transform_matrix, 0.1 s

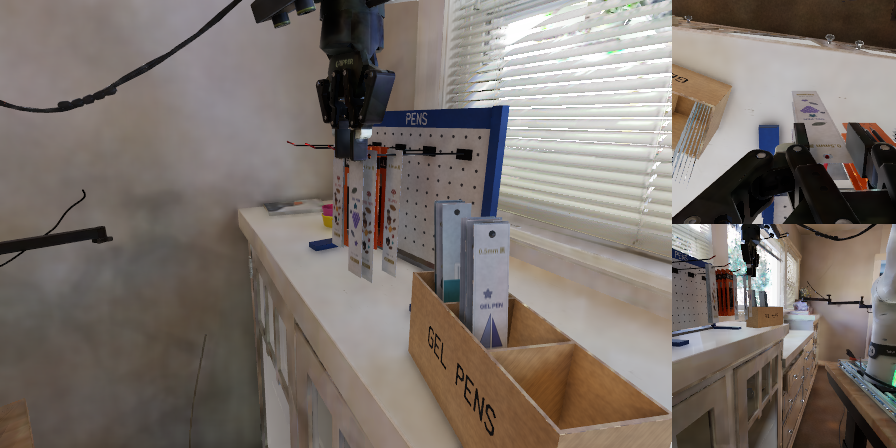R 499 -130 237, -1 0 -100, 22 98 0, 33. Camera 163 -463 272, 66 70 -27, 73 -68 0
matrix: -0.976 0.218 -0.005 0.499 0.218 0.976 -0.002 -0.130 0.005 -0.003 -1.000 0.237; gripper: 0.033

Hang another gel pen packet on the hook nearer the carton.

matrix: -0.976 0.217 -0.006 0.502 0.217 0.976 -0.002 -0.131 0.006 -0.003 -1.000 0.237; gripper: 0.019
